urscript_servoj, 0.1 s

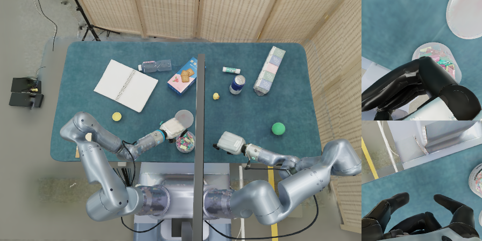R joints 33 -55 -4 -113 -112 45 -11, 217 -168 131, -17 5 -98, 30 95 -1, 36, tips -3 101 111, -21 132 132, -26 79 87, -42 75 79, -59 69 77. L joints -61 -81 0 -117 40 50 45, 278 39 95, -26 -19 -95, 60 -80 0, 27, tips 2 91 118, 21 118 144, 30 69 105, 44 68 91, 58 62 77. Camera 23 19 1207, 29 1 -96, 3 -100 0
servoj([0.5703, -0.9604, -0.0763, -1.9747, -1.9540, 0.7862, -0.1890]) # right
rq_move(162) # right
set_thumb([-0.003, 0.101, 0.111]) # right
set_index([-0.021, 0.132, 0.132]) # right
set_middle([-0.026, 0.079, 0.087]) # right
set_ring([-0.042, 0.075, 0.079]) # right
set_little([-0.059, 0.069, 0.077]) # right
servoj([-1.0725, -1.4106, 0.0014, -2.0443, 0.6925, 0.8709, 0.7803]) # left
rq_move(189) # left
set_thumb([0.002, 0.091, 0.118]) # left
set_index([0.021, 0.118, 0.144]) # left
set_middle([0.030, 0.069, 0.105]) # left
set_ring([0.044, 0.068, 0.091]) # left
set_little([0.058, 0.062, 0.077]) # left

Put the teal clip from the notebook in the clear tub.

rq_move(149) # right
set_index([-0.021, 0.131, 0.132]) # right
servoj([-0.9928, -1.3781, -0.0113, -1.9008, 0.7756, 0.7853, 0.6585]) # left
rq_move(165) # left
set_index([0.021, 0.119, 0.145]) # left
